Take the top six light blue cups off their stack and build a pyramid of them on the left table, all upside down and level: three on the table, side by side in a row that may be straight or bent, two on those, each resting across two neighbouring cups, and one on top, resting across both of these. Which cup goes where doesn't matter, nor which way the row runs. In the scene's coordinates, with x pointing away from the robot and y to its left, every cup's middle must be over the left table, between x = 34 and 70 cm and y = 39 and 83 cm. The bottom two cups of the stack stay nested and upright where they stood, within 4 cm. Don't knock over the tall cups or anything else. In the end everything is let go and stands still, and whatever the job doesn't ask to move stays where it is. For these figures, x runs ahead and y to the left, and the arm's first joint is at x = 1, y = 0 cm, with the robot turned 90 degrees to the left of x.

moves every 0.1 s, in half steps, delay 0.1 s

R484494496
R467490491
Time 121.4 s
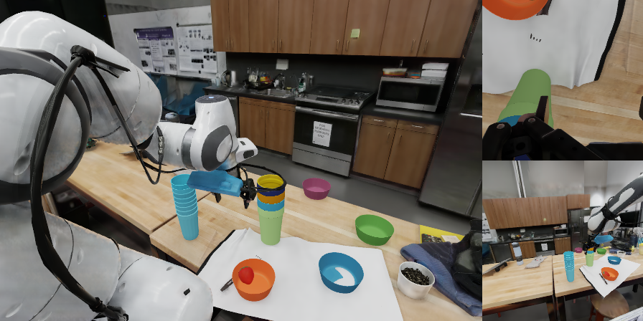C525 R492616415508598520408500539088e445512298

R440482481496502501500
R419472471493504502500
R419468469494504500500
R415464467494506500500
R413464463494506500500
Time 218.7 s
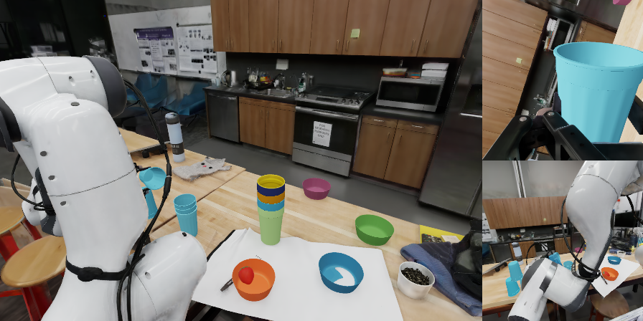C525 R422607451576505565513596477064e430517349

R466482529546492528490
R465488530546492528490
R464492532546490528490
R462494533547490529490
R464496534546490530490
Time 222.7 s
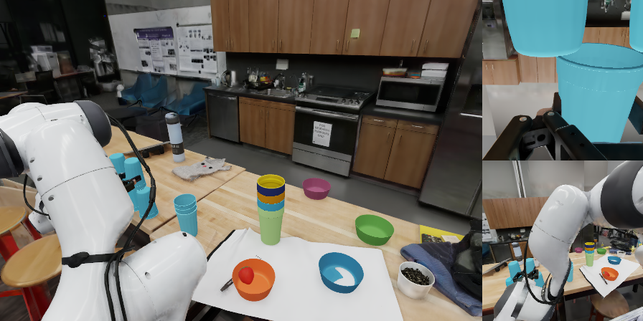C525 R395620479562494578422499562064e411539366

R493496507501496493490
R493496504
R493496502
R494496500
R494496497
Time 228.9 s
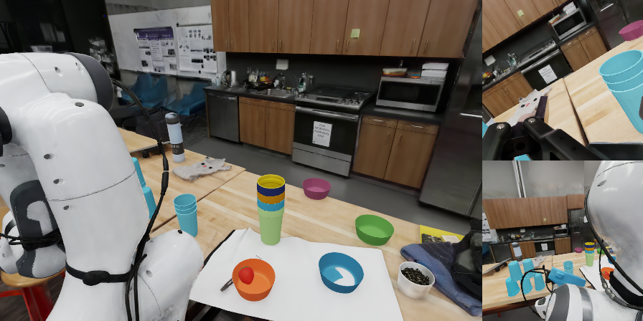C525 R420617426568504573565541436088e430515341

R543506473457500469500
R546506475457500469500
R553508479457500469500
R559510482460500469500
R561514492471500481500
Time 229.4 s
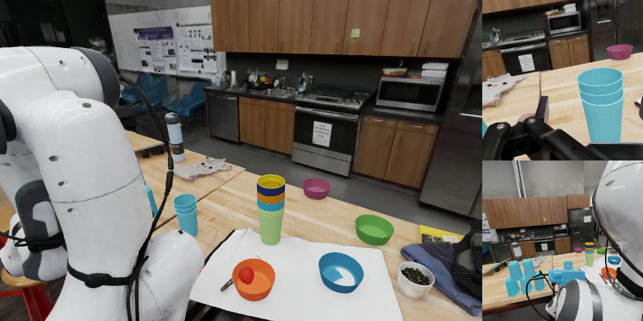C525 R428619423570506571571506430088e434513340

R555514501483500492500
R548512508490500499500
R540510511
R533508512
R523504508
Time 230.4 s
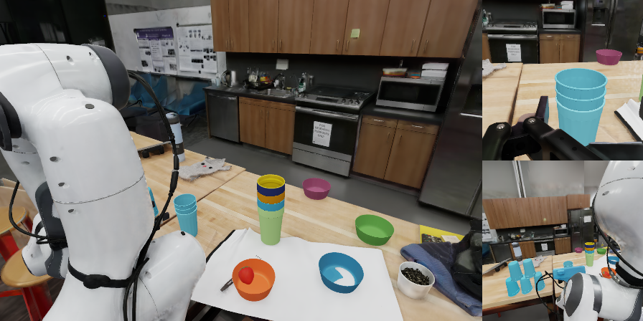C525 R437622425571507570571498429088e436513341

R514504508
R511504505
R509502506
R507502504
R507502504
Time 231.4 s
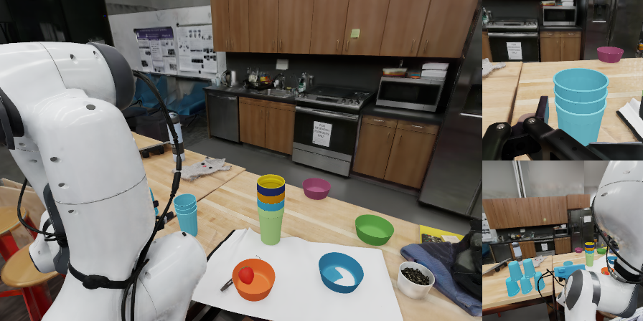C525 R439622426570509571571500429088e438512341

hold
hold
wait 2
R504502510
R513504521
R530506541
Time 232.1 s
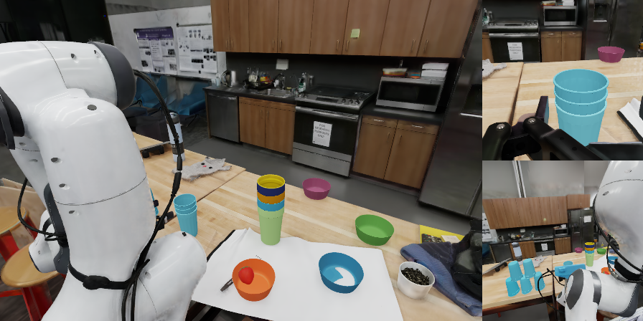C525 R439622427570509571572501430088e439512341

R546508556
R556510563
R557512561
R549512553
R540514548
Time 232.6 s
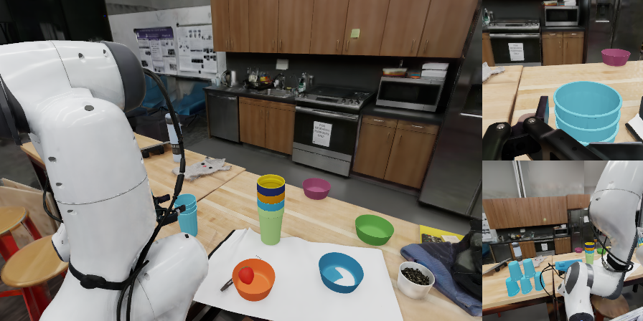C525 R450622437569509571572501430088e441512343

R526512539
R517512534
R509512525
R503510520
R499510516
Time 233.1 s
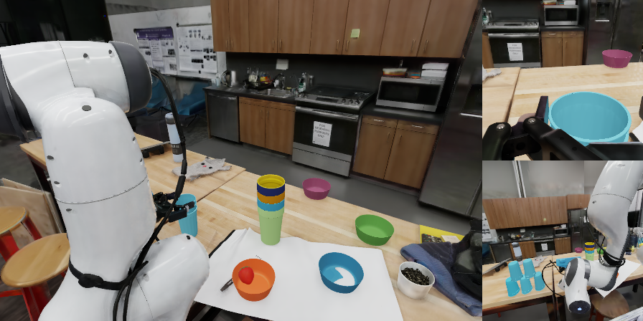C525 R453623440569509571572501430088e442512345

R499510516
R499510513
R500510514
R499508513500502497460
R500506508500500497460
R500504506500500497460
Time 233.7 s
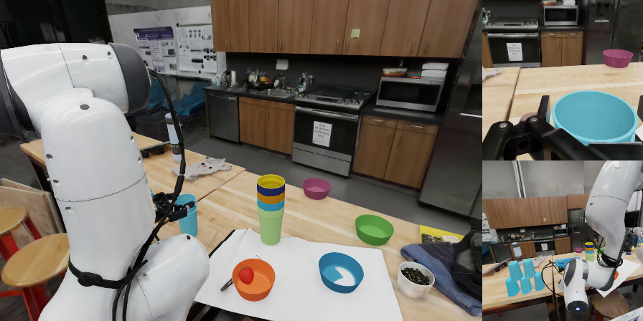C525 R452624442570509571571500430076e441513346

R501500501500500500464
R503482494500500500465
R504466487500500500466
R505426480500500500466
R508386474
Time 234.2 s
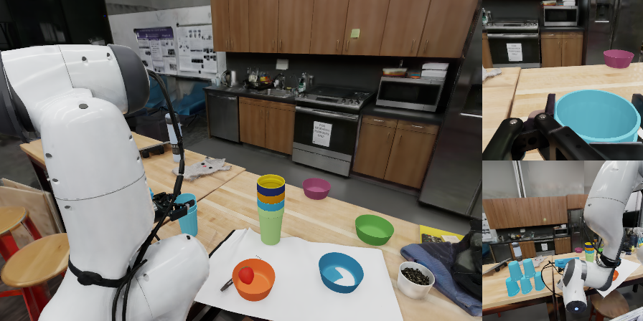C525 R452623442570509571571501430075e443512344

R511346472
R512322467
R515362464
R508366463496508499490
R497368466496514499490
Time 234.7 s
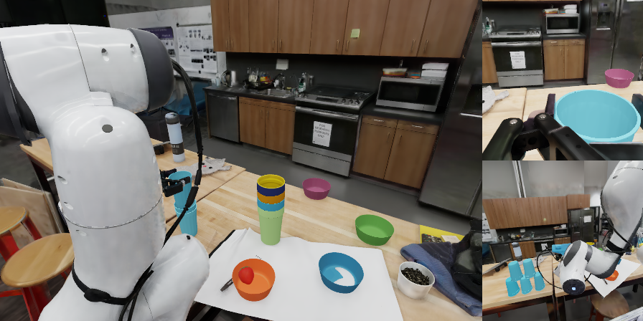C525 R452599443570508571571502430075e455508331

R463396475494516497490
R430424485496516499490
R409452493496516496490
R424476495494512494490
R424504501496514493490
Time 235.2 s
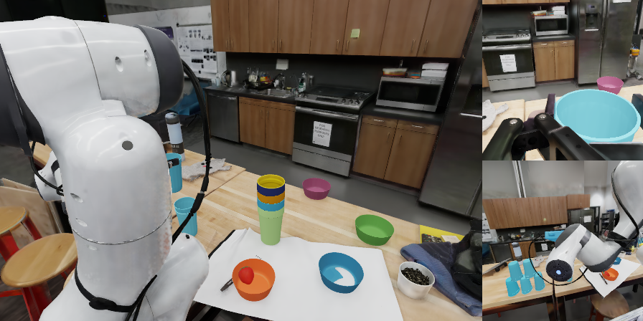C525 R442584443575510566566504425075e457508327

R424524504496516493490
R415534504496518493490
R429526501497516494490
R449544495499516496490
R469562489500516497490
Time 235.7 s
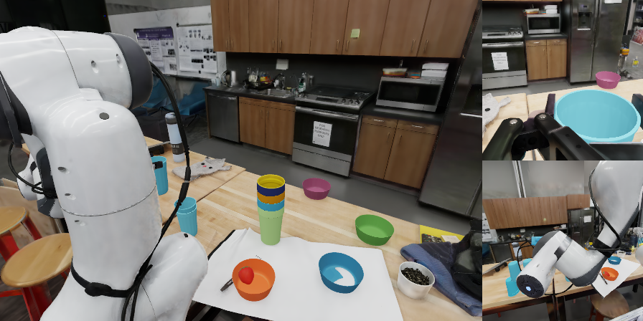C525 R430592446579510560560500420075e443511338

R480578486500518497490
R484562485500516497490
R486566483501516499490
R488570483501516499490
R490578482501518499490
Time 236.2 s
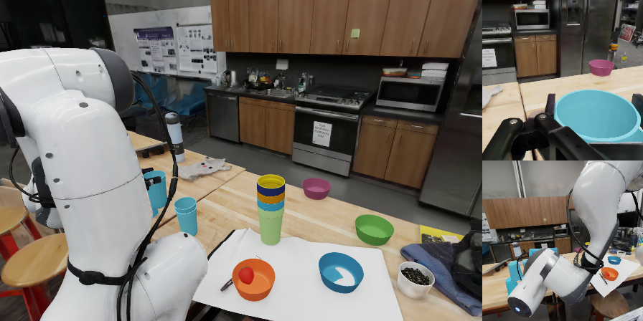C525 R429606446583510555555500417075e433516347

R491560483501516496490
R493564485501512496490
R494568486501510496490
R496566485501508499490
R497570486501508499490
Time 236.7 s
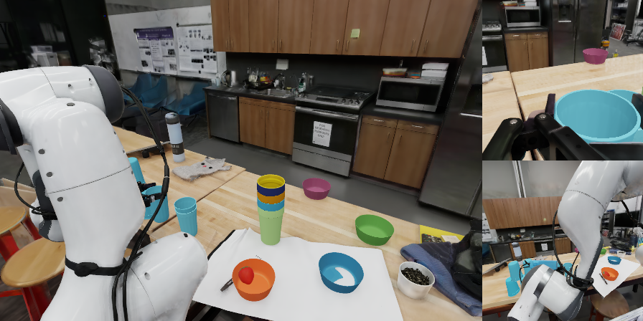C525 R429621445585509551552500414075e425522355

R496572487500506500490
R494562489
R496550490
R494528492
R494512492500506503490
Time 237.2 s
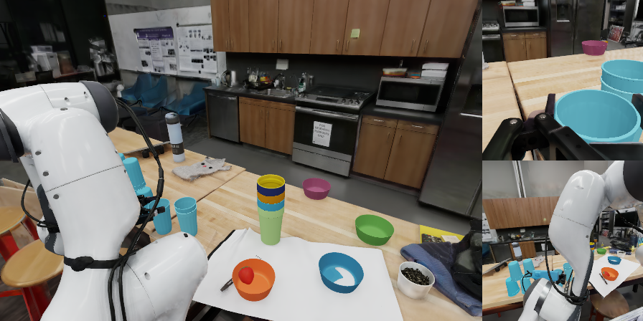C525 R429632445586507551551500414075e419528361

R496500490500506503490
R496498487499504504490
R497498486497504503514
R497498486497504503514
R497504486499504501514
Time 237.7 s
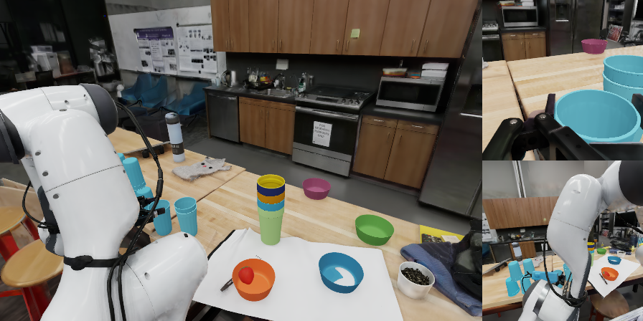C525 R429633445586508550550500413081e418530362

R496510490499502501507
R496524493
R493536496
R493534496
R494534497
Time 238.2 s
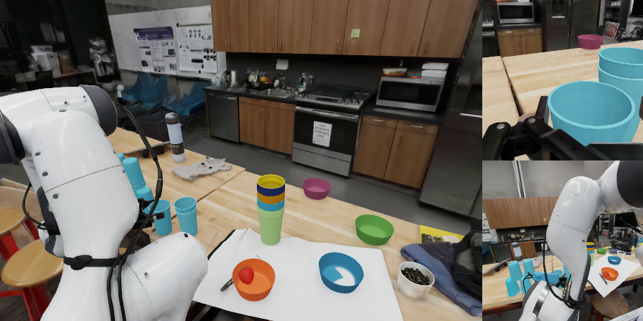C525 R429636444587509549549500413088e417531362

R493532499
R493530499
R493528499
R494526500
R494518500
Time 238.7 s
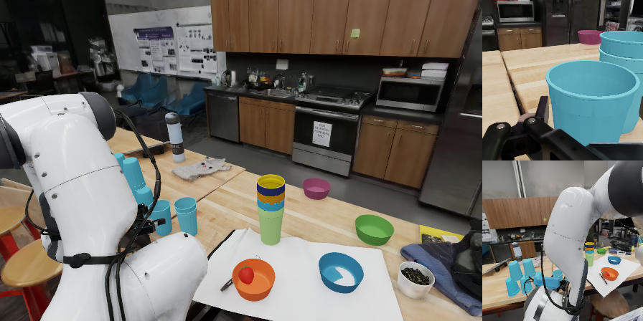C525 R429642444587509549549500413088e415534365

R494516500
R494518500
R496518499
R496514499
R496510499
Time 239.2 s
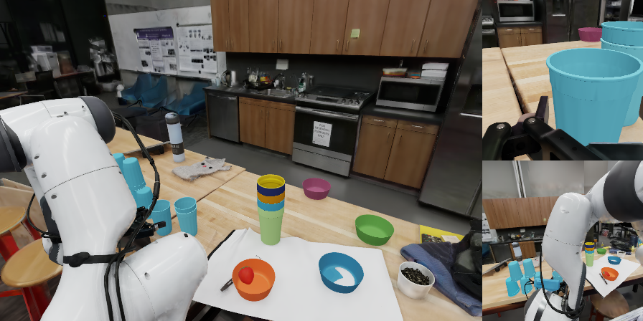C525 R429645444587509549549500413088e413536366

R496506499
R496502499
R496502499
hold
hold
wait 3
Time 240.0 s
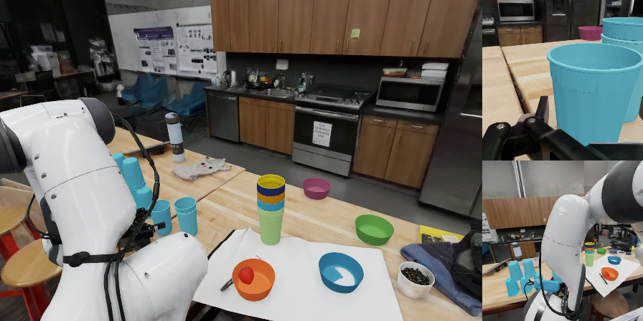C525 R428645444587509549549500413088e413537366

hold
hold
R501498501500500500460
R501498501500500500460
R501498501500500500460
R503498500500500500464
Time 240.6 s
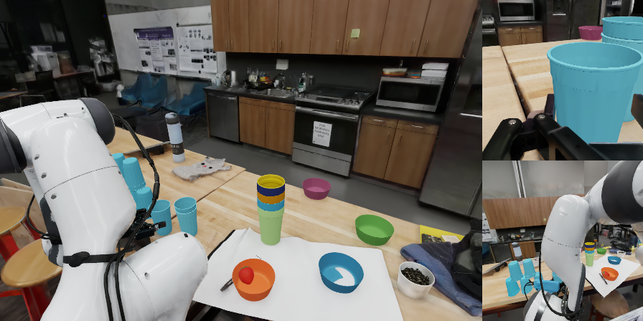C525 R428645444587509549549500413067e413537366

R501484499500500500473
R501468499500500500477
R501434499500500500477
R501402499499500499477
R503376497500500500490
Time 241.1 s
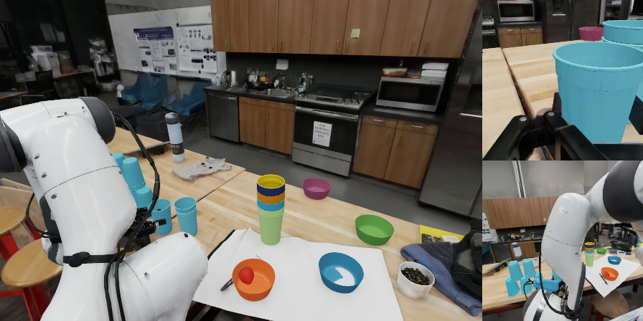C525 R427641445587509549549502413064e415534364

R506366491
R508374486511498505490
R512388481524496512490
R512408481534496516490
R511420483543494519490
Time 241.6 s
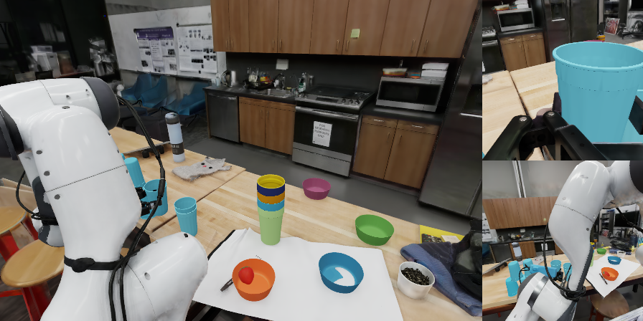C525 R427622446587510548547514413064e422525358

R508428486547492521490
R505430489550490521490
R503430491550490521490
R498428493550490521490
R496428493551490522490
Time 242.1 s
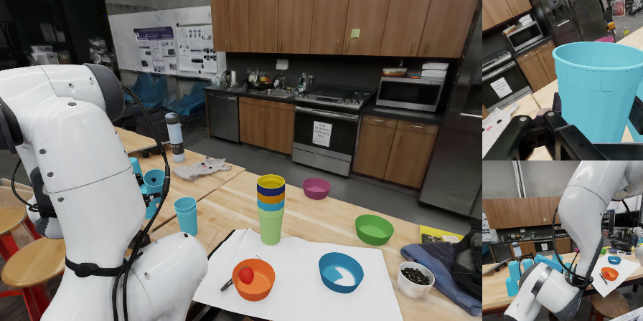C525 R427612446585509552543547423064e428519352

R494428494550490523490
R491430497550490523490
R492430500550490523490
R490432502550490523490
R489434503550490523490
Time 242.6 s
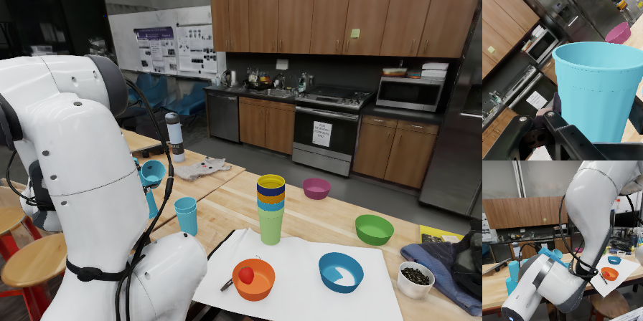C525 R425603448582507556533575443064e432516348

R486438506548490525490
R483438506548490525490
R480440509547490526490
R478440512547490526490
R475442514547490526490
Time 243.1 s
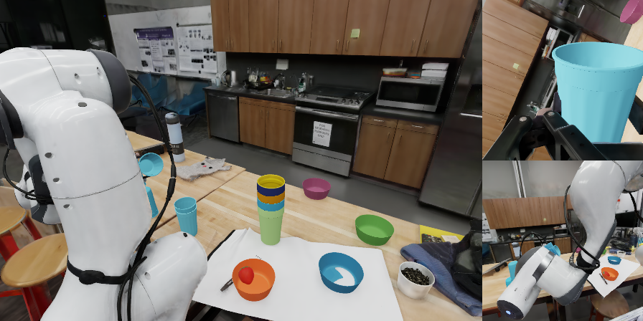C525 R422594450580504560518593470064e434515346

R473444519547490526490
R471448522547490529490
R469450523547490529490
R466452523544490529490
R466452523544490529490
